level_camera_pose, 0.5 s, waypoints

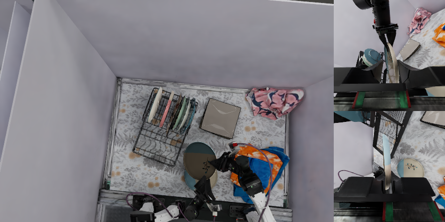R 241 1263 -84, -66 62 42, 71 70 7, 13. L 208 1271 -174, 57 -19 80, 54 82 -19, 48. Camera 1533, 0 99 15, 100 0 0
R560816229434562542571570507013 L552818206557481580554582481048

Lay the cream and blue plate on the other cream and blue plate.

R559814228430559540567574505000 L552818207558479578556580479050
